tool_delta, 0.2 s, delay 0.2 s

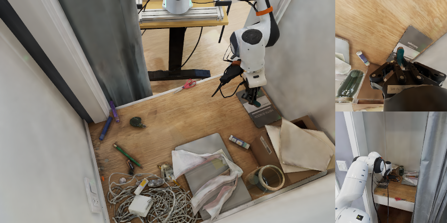R 384 905 514, 28 93 -23, 65 -1 76, 23. Camera 993, 0 89 45, 100 0 0

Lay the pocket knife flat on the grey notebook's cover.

R464514539487499465477
